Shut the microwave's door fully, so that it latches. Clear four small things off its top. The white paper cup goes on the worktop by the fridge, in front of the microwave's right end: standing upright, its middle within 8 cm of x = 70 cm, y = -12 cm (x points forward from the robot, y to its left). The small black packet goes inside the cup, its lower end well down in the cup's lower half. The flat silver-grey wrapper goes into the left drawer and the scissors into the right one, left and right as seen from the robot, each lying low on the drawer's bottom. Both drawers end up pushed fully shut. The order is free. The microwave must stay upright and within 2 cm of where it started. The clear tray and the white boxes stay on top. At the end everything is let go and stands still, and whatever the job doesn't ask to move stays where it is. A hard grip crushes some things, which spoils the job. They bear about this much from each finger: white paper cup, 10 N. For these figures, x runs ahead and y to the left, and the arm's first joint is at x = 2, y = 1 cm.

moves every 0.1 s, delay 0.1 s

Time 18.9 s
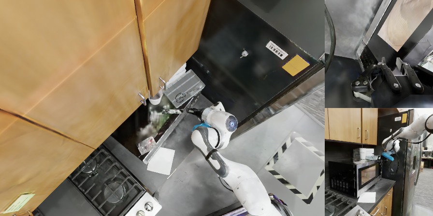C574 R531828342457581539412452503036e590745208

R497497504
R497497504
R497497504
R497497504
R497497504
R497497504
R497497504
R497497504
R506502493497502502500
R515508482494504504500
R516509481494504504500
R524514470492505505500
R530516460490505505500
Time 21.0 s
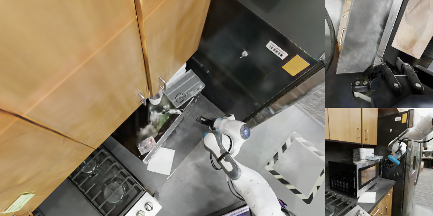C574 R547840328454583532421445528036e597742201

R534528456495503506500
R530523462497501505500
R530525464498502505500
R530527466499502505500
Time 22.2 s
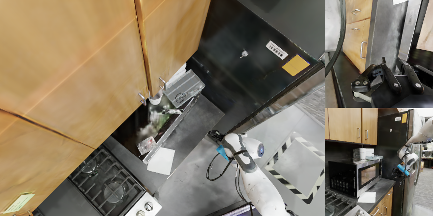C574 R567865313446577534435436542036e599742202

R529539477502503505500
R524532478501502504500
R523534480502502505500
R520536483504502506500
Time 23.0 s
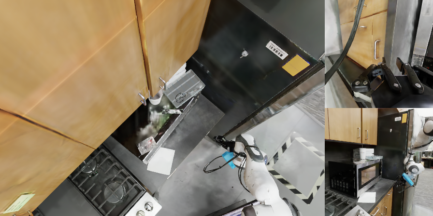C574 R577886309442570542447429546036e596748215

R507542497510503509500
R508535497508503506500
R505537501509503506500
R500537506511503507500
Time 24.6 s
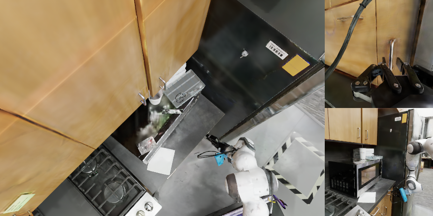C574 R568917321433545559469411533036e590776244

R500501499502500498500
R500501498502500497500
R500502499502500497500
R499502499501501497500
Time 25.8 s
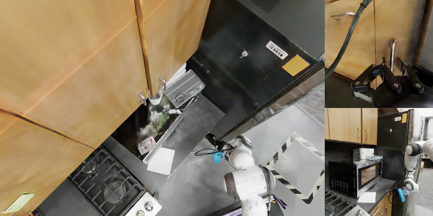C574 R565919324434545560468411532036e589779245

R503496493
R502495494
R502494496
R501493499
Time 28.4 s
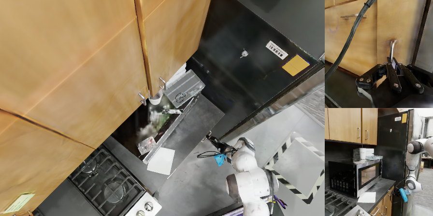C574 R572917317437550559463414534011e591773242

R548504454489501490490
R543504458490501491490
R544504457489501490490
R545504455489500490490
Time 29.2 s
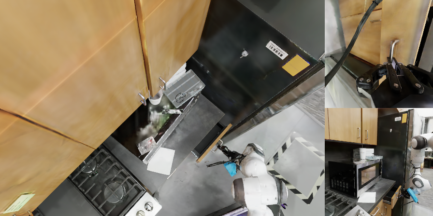C574 R590917300445566552451425544011e595765236

R533504466491501493490
R529504470491501494490
R526504473492501495490
R523504476493501496490
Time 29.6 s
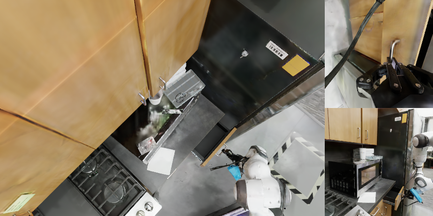C574 R597917294449571549447429547011e596762234

R521504477493501496490
R520504478493501497490
R519504479493501497490
R519504479493501497490
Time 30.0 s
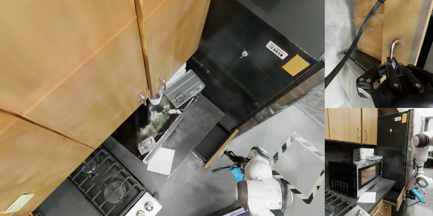C574 R599917292450573547446431548011e597761233

R519504479494501497490
R517504481494501497490
R515504483494501498490
R513504485495501498490
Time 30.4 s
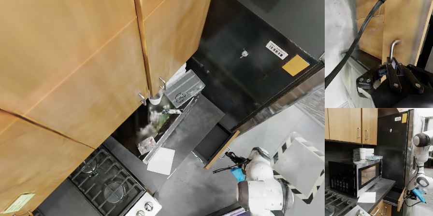C574 R601917290451574547445433549011e597761233

R512504486495501498490
R511504486495501498490
R511504487495501498490
R510504487496501498490
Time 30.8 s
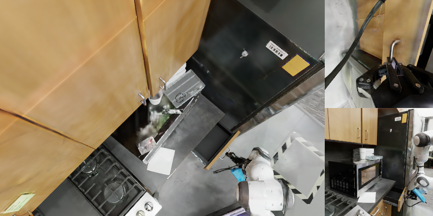C574 R602917290452575546444433550011e598761233

R509504489496501499490
R507504490496501499490
R507504491496500499490
R507504491496500499490
R507504491496500499490
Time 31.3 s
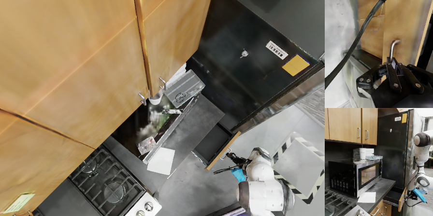C574 R603917289452575546444434550011e598760233

R506504491497501499490
R505504492497501499490
R505504493
R504504493
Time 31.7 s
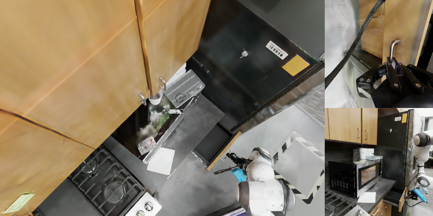C574 R603917288452575545444434550011e598760232

R504504493
R504504493
R504504493
R504504493
R504504493
R504504493
R504504493
R504504493
R504504493497501500514
R504504493497501500511
R510494487497501500511
R513482485
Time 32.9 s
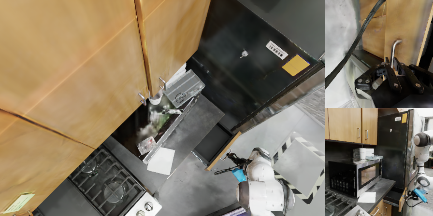C574 R604918287453577544444436552023e598760232

R514470484498500499500
R512459486498500498500
R503444493497501496500
R492431501496501495500
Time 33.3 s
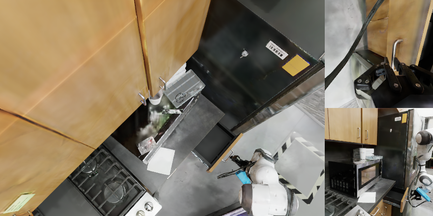C574 R611914281457582539440442556022e600754225

R481419507494500493500
R477433508497500496500
R474429508497500496500
R472429507496500496500
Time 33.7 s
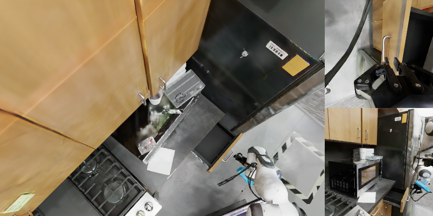C574 R610896284466588532435453560022e603744208

R470424508494500495500
R461418515496501497500e527483417
R465435511e521489434
R464434512499502500500e515492438
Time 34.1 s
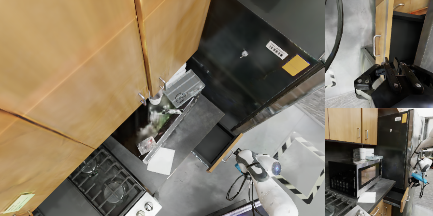C574 R605879288472592526431461562022e608739192

R464435513
R461435515498501501500
R458435518498500503500
R457436522497500503500
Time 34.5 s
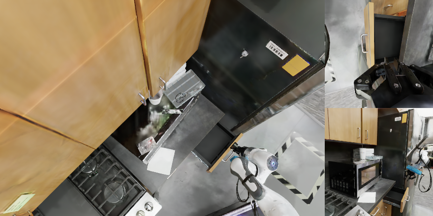C574 R595861295474592529432461562022e610738179

R458437524497500503500
R458439525496499502500
R459441525496499502500
R459441526496499502500
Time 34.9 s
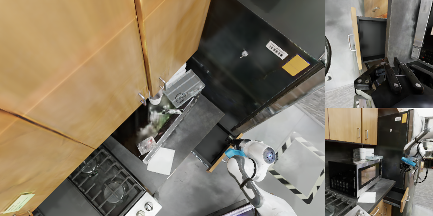C574 R584842303472591530432459561022e609738175

R459442526496499502500
R459442527495499501500
R458444528495500501500
R457446530495500500500
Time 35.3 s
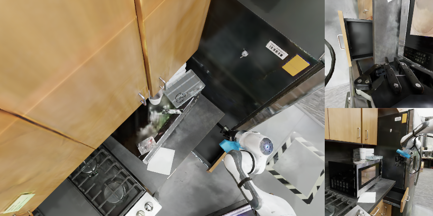C574 R573824312471590531433457561022e608738177

R455448532495500500500
R453450533495500501500
R450453536495500501500
R447456537495500501500
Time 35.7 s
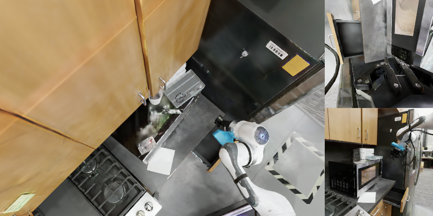C574 R562807321470590533435456562022e605738183

R448465536495501501500
R451473533496502501500
R454479531496502501500
R466488520495501500500
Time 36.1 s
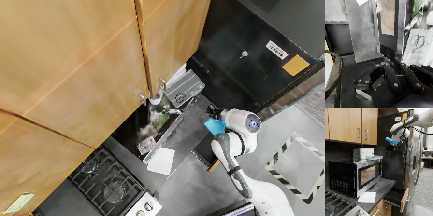C574 R549797332470589534437454563022e601739193

R465491520495501500500
R462493521496502500500
R457493524496503501500
R463496517496502500500
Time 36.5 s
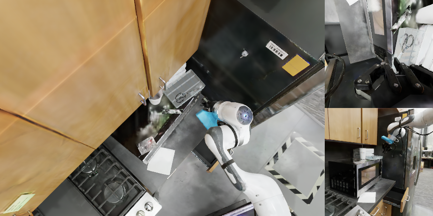C574 R541793339470588536439453564022e597742201

R462498518496502501500
R463499519496503501500
R463498519497503501500
R464499517497503500500
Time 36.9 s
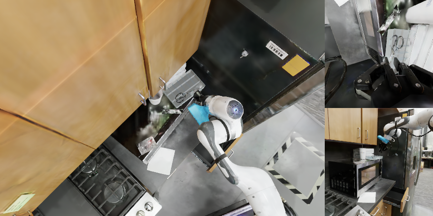C574 R533792346470588538443452566022e594745208

R472501510496501500500
R475501507496501500500
R478501505496501500500
R479500504496501500500
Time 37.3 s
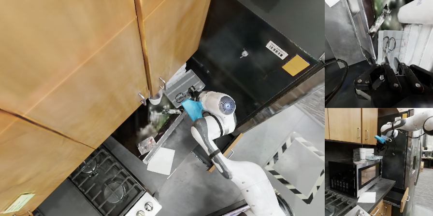C574 R527792351470587539445451567022e591748213

R480501502496500499500
R481501501496500499500
R482502500496500499500
R482502499495500500500
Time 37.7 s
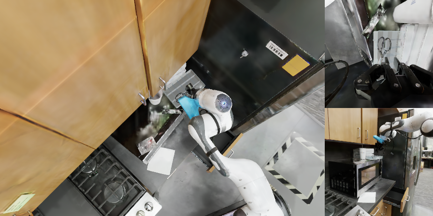C574 R524791354471587540446450568022e589750216

R482503499495500500500
R484503497496500499500
R486503496496500499500
R488503493496500499500
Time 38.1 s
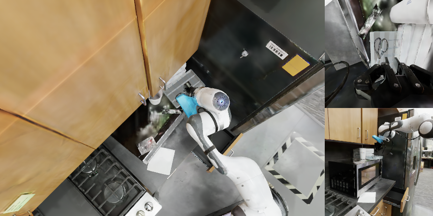C574 R522791355471587540446450568022e588752218

R490503492495499499500
R491503492495499499500
R492503491495499499500
R492503493496499499500
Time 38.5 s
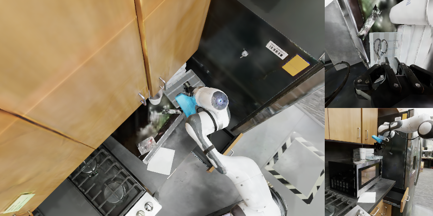C574 R521791355471587539446452569022e587752219

R494502495
R497502498
hold
hold
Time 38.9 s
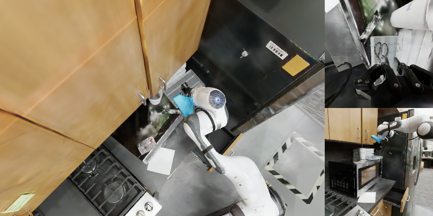C574 R519792353471589536445454570022e586753220

hold
hold
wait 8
R495507500498497499500
R490515500496494497500
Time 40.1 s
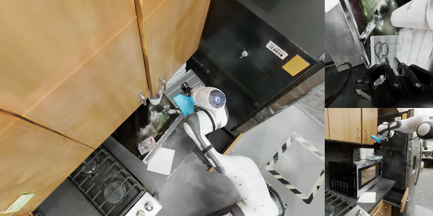C574 R520792353471589536445454570022e586754221

R485520502495492495500
R482522506495491495500
R483517508497492496500
R485515509498493497500
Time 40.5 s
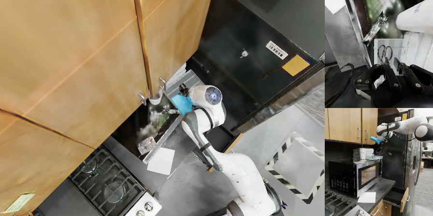C574 R517798352474592529440461570022e584757224

R488513509499494498500
R490511508500495498500
R491509507500496499500
R491509505501496499500
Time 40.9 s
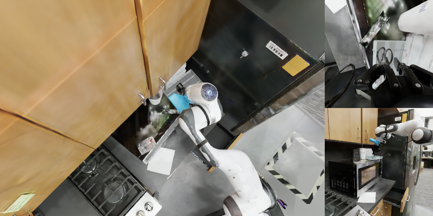C574 R516801354474593527439463570022e582760228

R491509505501496499500
R492509504501496499500
R492509505501496499500
R493507505502497500500
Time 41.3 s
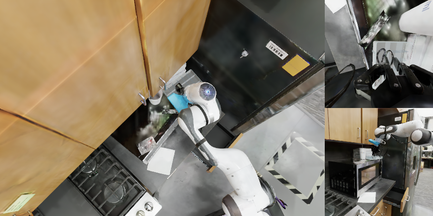C574 R515804355475593526438464570022e582761229

R493504505502497500500
R493502504502497500500
R493502504502497500500
R493502504502497500500
R493502504502497500500
R494501504502497500500
